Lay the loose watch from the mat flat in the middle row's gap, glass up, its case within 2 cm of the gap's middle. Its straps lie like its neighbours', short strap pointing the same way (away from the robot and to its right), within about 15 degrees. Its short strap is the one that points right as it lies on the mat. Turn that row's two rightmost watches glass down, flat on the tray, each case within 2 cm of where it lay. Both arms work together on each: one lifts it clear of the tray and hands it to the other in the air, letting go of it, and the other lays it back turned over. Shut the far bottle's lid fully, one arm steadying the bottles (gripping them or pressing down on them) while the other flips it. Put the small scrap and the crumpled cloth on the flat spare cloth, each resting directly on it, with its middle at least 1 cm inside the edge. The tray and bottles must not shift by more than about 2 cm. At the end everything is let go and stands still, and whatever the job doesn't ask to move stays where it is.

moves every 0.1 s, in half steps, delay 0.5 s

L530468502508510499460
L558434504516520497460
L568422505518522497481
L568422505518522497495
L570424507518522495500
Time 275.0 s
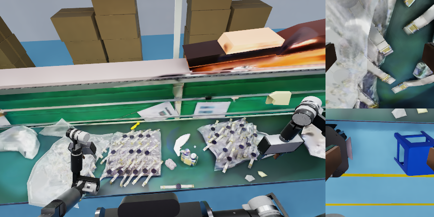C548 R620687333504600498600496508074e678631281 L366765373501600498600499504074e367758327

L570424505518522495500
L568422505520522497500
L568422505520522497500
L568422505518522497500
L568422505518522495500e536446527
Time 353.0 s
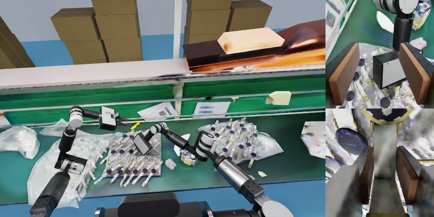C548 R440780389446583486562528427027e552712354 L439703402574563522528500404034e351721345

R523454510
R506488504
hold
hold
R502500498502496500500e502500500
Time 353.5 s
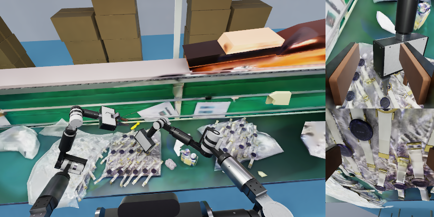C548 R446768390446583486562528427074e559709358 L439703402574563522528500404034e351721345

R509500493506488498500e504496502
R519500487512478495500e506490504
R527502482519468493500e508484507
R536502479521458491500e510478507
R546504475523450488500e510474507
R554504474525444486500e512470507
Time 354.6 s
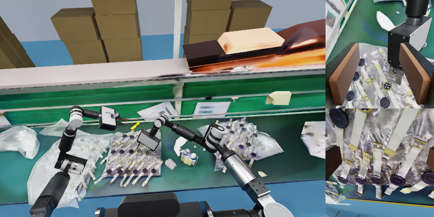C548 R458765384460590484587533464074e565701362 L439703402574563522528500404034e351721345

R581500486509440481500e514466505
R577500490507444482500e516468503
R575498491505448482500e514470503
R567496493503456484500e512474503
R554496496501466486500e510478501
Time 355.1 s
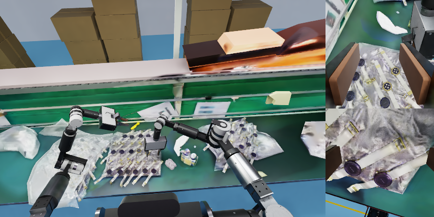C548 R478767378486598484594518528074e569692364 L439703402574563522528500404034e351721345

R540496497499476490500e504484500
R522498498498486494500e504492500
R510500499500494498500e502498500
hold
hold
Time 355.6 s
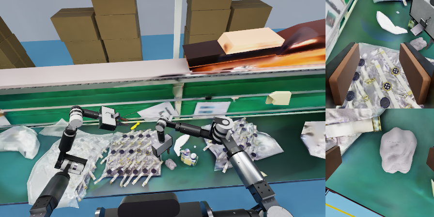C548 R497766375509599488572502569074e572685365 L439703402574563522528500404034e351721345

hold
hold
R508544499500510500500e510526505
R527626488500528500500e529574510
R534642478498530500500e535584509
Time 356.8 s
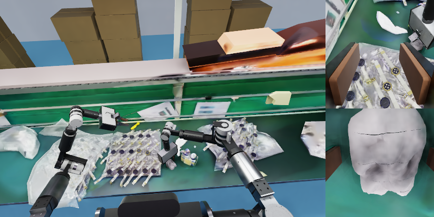C548 R506787372512598487577499564074e578695366 L439703402574563522528500404034e351721345

R500500500500500500495
R500500500500500500495
R500500500500500500495
R500500500500500500495
R500500500500500500495
R500500500500500500495
R500500500500500500495
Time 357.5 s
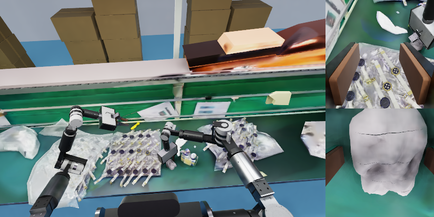C548 R506787372512598487577499564069e578695366 L439703402574563522528500404034e351721345

R500500500500500500495
R500500500500500500495
R500500500500500500495
R500500500500500500495
R500500500500500500495
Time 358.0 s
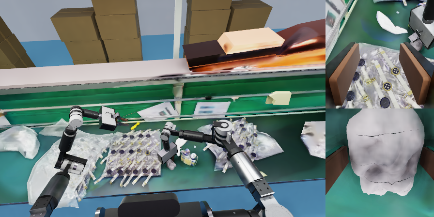C548 R506787372512598487577499564062e578695366 L439703402574563522528500404034e351721345

R500500500500500500507
hold
hold
hold
R496466500
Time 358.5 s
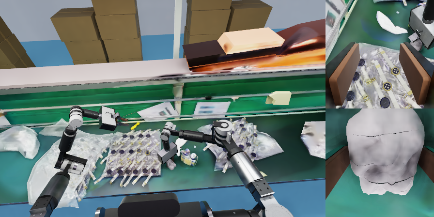C548 R506787372512598487577499564059e578695366 L439703402574563522528500404034e351721345

R492434499
R474430498
R456436497
R470464498
R492490499
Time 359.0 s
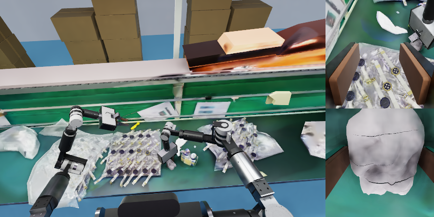C548 R506786372512598487577499564059e578694366 L439703402574563522528500404034e351721345

hold
hold
hold
R505502516500510502500e508502503
R516504553500536502500e522508506
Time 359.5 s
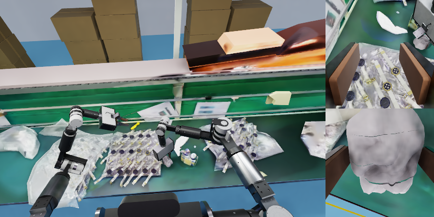C548 R500772371512598487577499564059e573687365 L439703402574563522528500404034e351721345

R535508599502568502500e535512509
R556514632502590502500e547516509
R583518648500602502500e555520510
R602520646498606500500e558522508
R611522628496596500500e552520506
R599520598496576500500e542514503
R564514557498546498500e526508502
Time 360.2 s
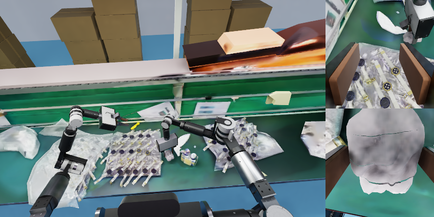C548 R506774387505599484595500531059e579689366 L439703402574563522528500404034e351721345

R523506520500516500500e510504501
R504500502
hold
hold
hold
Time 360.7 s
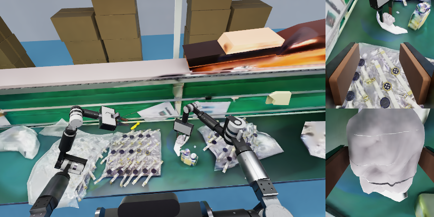C548 R531778420492598484587500450060e591693368 L439703402574563522528500404034e351721345

R500512500e496506500
R500530500e494518500
R500534500e494520500
R500518498e496510500
hold
hold
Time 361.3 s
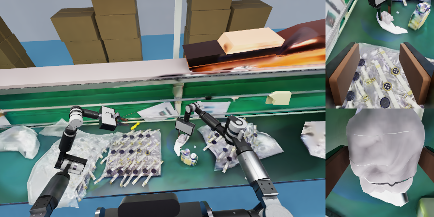C548 R532779421491598485585500447060e593694368 L439703402574563522528500404034e351721345

hold
hold
R500500500500500500515
R500500500500500500515
R500500500500500500506
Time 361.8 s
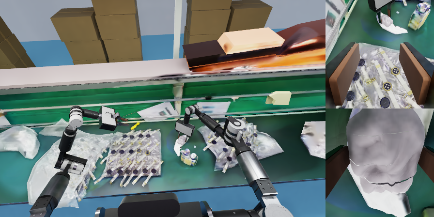C548 R532784421491598485585500447060e592696368 L439703402574563522528500404034e351721345

hold
hold
hold
hold
hold
R500478500
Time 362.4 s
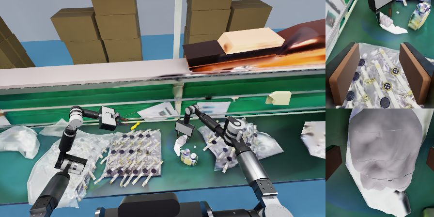C548 R532784421491598485585500447074e592695368 L439703402574563522528500404034e351721345

R500458500
R500432502
R500414502
R498448502
R498486502
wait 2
R506500500502502498500e506498500
R522500498504502496500e528494500
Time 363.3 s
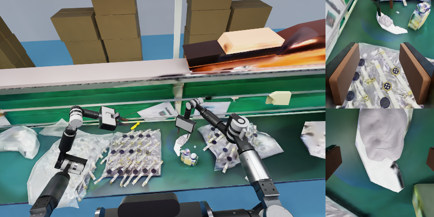C548 R532770421491598485585500447074e594689368 L439703402574563522528500404034e351721345

R541500493509502493500e554490500
R555502486511504491500e576486498
R566504475511504493500e591484493
R571506463511504493500e597482487
R570508453511504493500e594482483
R560508450508504495500e584486482
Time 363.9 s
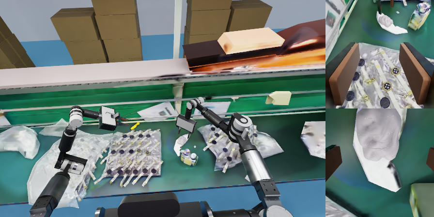C548 R535769420493599487584499446074e598687368 L439703402574563522528500404034e351721345

R547508457506504496500e563490483
R528504472e539492489
R513500489e516496495
R502500498
hold
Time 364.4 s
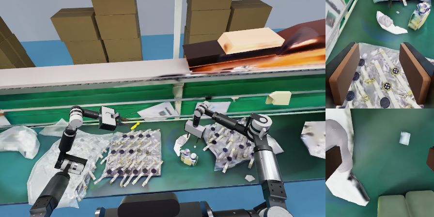C548 R552771411499600497582499442074e620683366 L439703402574563522528500404034e351721345

hold
hold
R500500502500498500500e502500500
R500502502500492500500e500502500
R500504500500484500500e502502500
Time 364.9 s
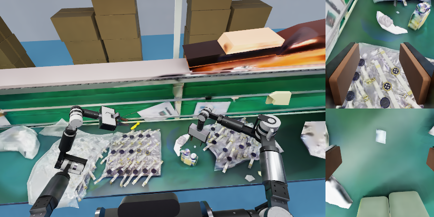C548 R557772406500600499581499441074e628682364 L439703402574563522528500404034e351721345

R500506500500478500500e500504500
R500508502500472500500e500504500
R500510502500466500500e500504500
R500510502500462500500e500506500
R500512502500458500500e500508500
R500514500500456500500e500508500
R500514500500456500500e500506500
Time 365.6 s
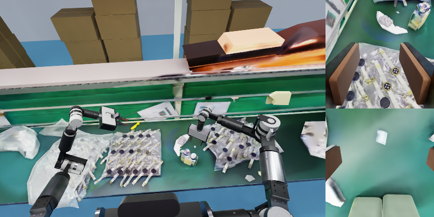C548 R557772406500600500588500453074e628682364 L439703402574563522528500404034e351721345

R500512502500454500500e498506502
R500512502500452500500e498508502
R500514502500454500500e498508502
R502514502500456500500e498508502
R502512500500458500500e498508502
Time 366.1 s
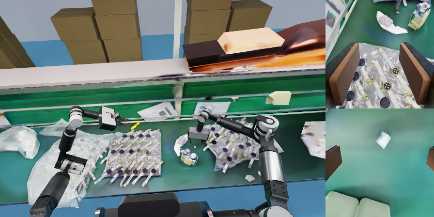C548 R557775407500600500600500490074e628684364 L439703402574563522528500404034e351721345

R500510500500460500500e498506502
R500510502500464500500e496506502
R500510502500470500500e496506502
R500508500500476500500e496504502
R500504500500484500500e498504502
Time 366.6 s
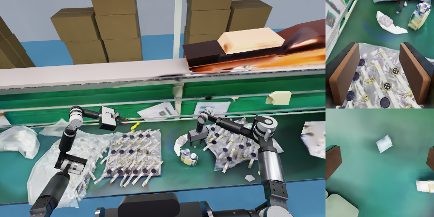C548 R557779407500600500594500534074e627686364 L439703402574563522528500404034e351721345

R500502500498490500500e498504502
Re498502502
hold
hold
hold
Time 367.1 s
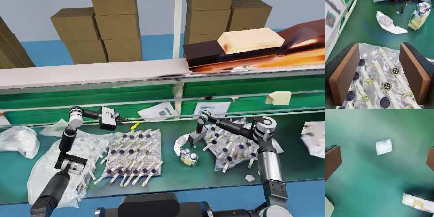C548 R557781407500600500581500559074e627687364 L439703402574563522528500404034e351721345

hold
R500512500e498506500
R500534500e496518502
R502538500e496520502
R502518498e498510500
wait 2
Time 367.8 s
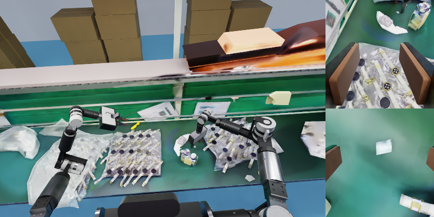C548 R557782407500600500579500562074e627687364 L439703402574563522528500404034e351721345

hold
hold
R500502500502500500495
R500504502502500500495
R500504500500500500489
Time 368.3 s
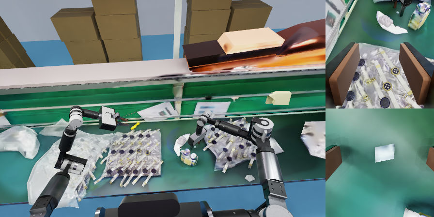C548 R557787407500600499579500562074e626690365 L439703402574563522528500404034e351721345

R500504500500500500489
R500504500500500500489
R500504500500500500489
R500504500500500500489
R500504500500500500489
R500504500500500500489
R500504500500500500489
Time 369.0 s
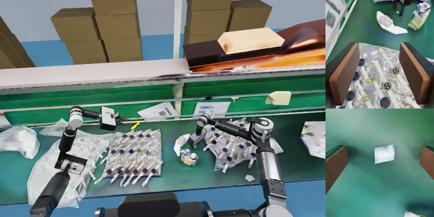C548 R557787407500600500579500562060e626690365 L439703402574563522528500404034e351721345

R500504500500500500489
R500504500500500500489
R500504500500500500489
R500504500502500500489
R500502500502498500492
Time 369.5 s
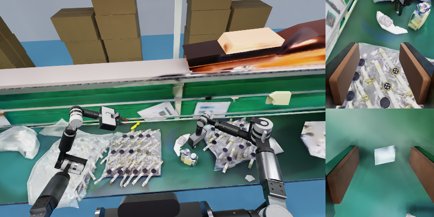C548 R557788407500600499579500561041e626691365 L439703402574563522528500404034e351721345

R502502500
R502500500
hold
hold
hold
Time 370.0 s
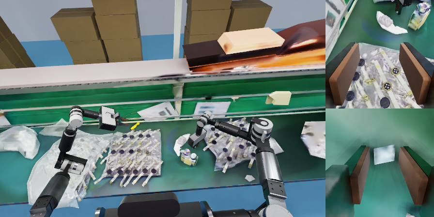C548 R557788407500600499579500561024e626691365 L439703402574563522528500404034e351721345

R500498500
R500496500
R500496500
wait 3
R500502500
R500504502
hold
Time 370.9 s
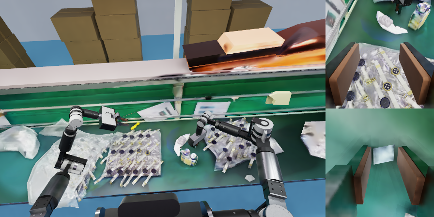C548 R557788407500600500579500562022e627691365 L439703402574563522528500404034e351721345

hold
hold
hold
hold
R500502500
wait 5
R500500500500500500495
R500500500500500500495
R500502498500500500495
R500502498500500500495
R500500500500500500495
R498498500
hold
hold
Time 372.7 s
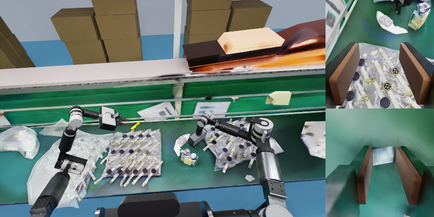C548 R557788408500600500579500562019e627691365 L439703402574563522528500404034e351721345

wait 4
R486470497
R470440496
R478460500
R494490502
hold
hold
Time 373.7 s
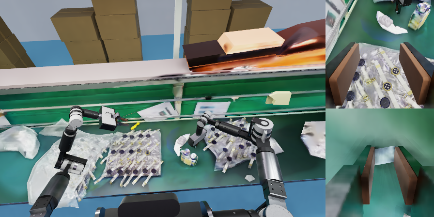C548 R557787407500600500579500562016e626691365 L439703402574563522528500404034e351721345

R496502500500504500500e496502502
R482500499500512500500e486502505
R466500500500520500500e469504508
R450500500500528500500e457504511
R438502497500534500500e445504510
R432502493500536500500e441506510
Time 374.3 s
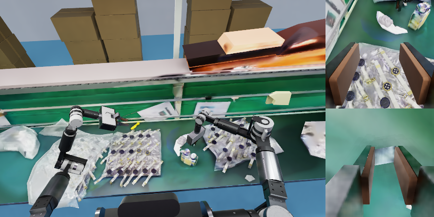C548 R553781407500600500579500562016e624687365 L439703402574563522528500404034e351721345

R430500491500538500500e439506508
R430500491500538500500e439506506
R435500489500534500500e442506504
R443500488498530500500e450504502
R457500491498522500500e462504501
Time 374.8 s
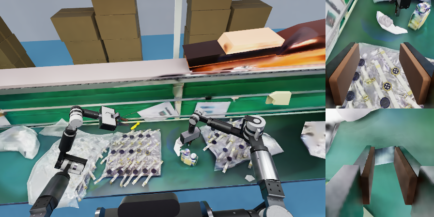C548 R541781407500600500592500539016e614688367 L439703402574563522528500404034e351721345

R474500494500512500500e480502501
R490500497e494500500
hold
hold
hold
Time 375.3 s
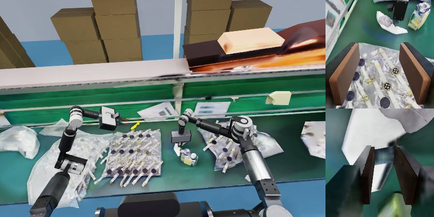C548 R525781404501600499600499508016e600689368 L439703402574563522528500404034e351721345

hold
R500508498e502504500
R496524496e498514500
R496528494e498516500
R498514496e500508500
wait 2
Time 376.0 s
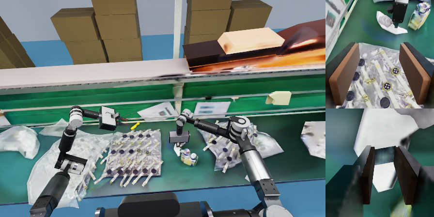C548 R523781403501600499600500504016e597690368 L439703402574563522528500404034e351721345

hold
hold
R500480500500500500540
R500460500500500500540
R500434502500500500537
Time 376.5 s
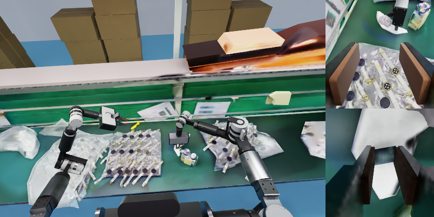C548 R522785403501600500600499504016e597691368 L439703402574563522528500404034e351721345

R500418502500500500519
R498408502502500502506
R498406502
R500404502
R500404502
R500404502
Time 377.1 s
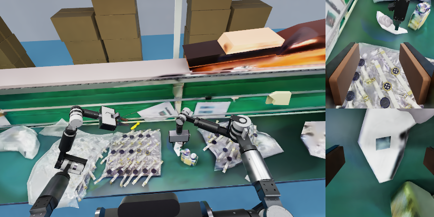C548 R522774403501600499600499504071e597686368 L439703402574563522528500404034e351721345

R498404502
R498446502
R498486500
hold
hold
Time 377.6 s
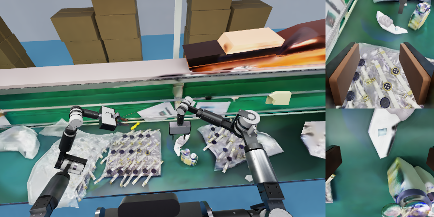C548 R522749402500600499600500504074e598673367 L439703402574563522528500404034e351721345

R506502504502498500500e506500500
R519506513506490502500e526498500
R539512521512482505500e556496498
R554520524520474505500e585496492
R567524521523466508500e605496486
R577526510523462510500e622496477
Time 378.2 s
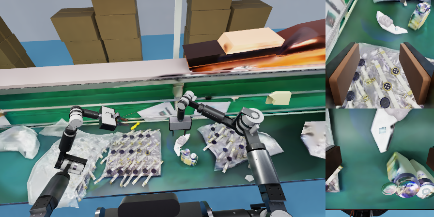C548 R522740403500600500600500505074e599667366 L439703402574563522528500404034e351721345

R581530494523458510500e633498466
R578530472525454510500e636502454
R572528447523452512500e637504442
R562526426521452514500e629506431
R549520409521454514500e618508426
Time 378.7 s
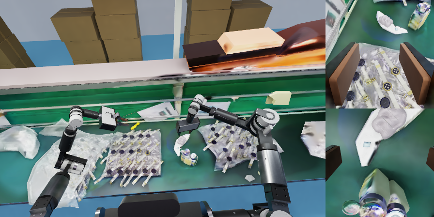C548 R535745408492598515596504529074e619666363 L439703402574563522528500404034e351721345

R535512400519458513500e604510425
R523506399515464515500e587510428
R513500409513472513500e569510437
R507496428509480511500e548508451
R503496458506488506500e528504470
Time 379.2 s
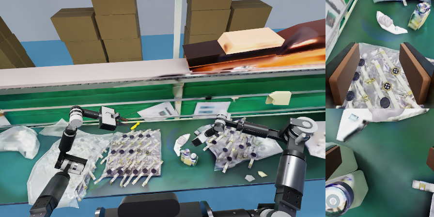C548 R552752394469591528572503569074e653667349 L439703402574563522528500404034e351721345

R503500484e511502489
hold
hold
hold
hold
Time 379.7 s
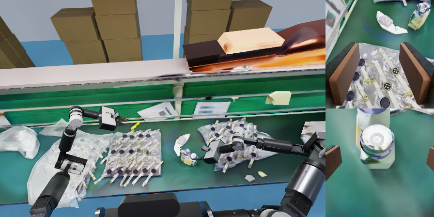C548 R555753372451583528550500586074e672670333 L439703402574563522528500404034e351721345

R489518509e489510517
R462560525e460530553
R442592528e436550576
R449578514e445546560
R476534502e476522526
R494508500
hold
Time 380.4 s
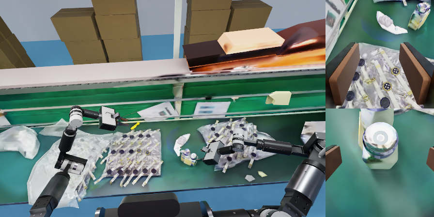C548 R554756373451582529549499587074e671671334 L439703402574563522528500404034e351721345

hold
hold
R500500500500500500495 L500500500500500500495
R500500500500500500495 L500500500500500500495
R500500500500500500492 L500500500500500500492
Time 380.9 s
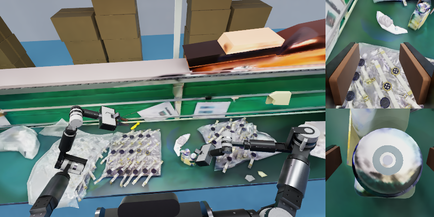C548 R546768375451582528549500587074e663678345 L439703402574563522528500404034e351721345

R500500500500500500492 L500500500500500500492
R500500500500500500492 L500500500500500500492
R500500500500500500492 L500500500500500500492
R500500500500500500492 L500500500500500500492
R500500500500500500492 L500500500500500500492
R500500500500500500492 L500500500500500500493
R500500500500500500492 L500500500500500500494
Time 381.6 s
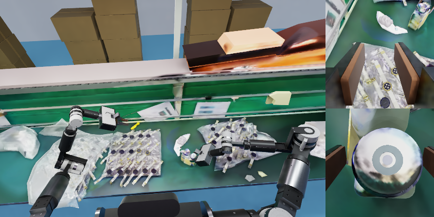C548 R546768376451582528549500587064e663678345 L439703402574563522528500404024e351721345

R500500500500500500492 L500500500500500500495
R500500500500500500492 L500500500500500500495
R500500500500500500492 L500500500500500500495
R500500500500500500492
R500500500500500500506
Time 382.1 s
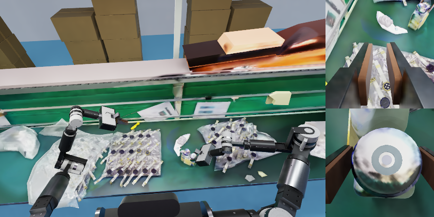C548 R546768376451582528549500587052e663678345 L439703402574563522528500404010e351721345

hold
L500500500500500500506
hold
hold
hold
